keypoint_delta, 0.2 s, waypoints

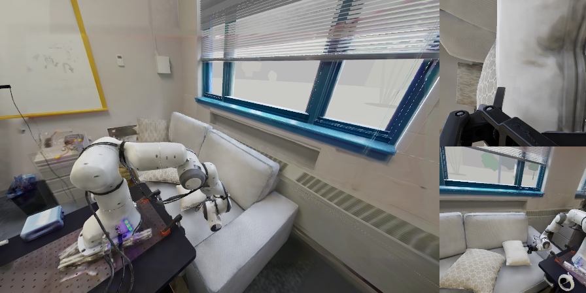R -67 918 907, -23 22 95, 5 98 -22, 87. Camera 1000, 2 44 90, 100 -4 0

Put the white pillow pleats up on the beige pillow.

R497487498496493497495494502
